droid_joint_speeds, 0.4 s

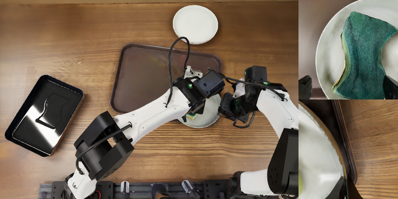R joints -8 93 49 -46 -19 17, 259 -224 45, 5 32 -95, -40 -86 -32, 3. L joints -55 118 93 -51 -13 -40, 292 -95 97, 32 -7 -95, -22 -98 0, 73. Camera 29 29 904, 31 0 -95, -1 -100 0

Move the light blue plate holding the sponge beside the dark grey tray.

[-0.16, -0.21, 0.16, -0.26, 0.00, -0.13, 1.00, 0.13, -0.40, -0.50, 0.10, -0.03, -0.13, 0.26]
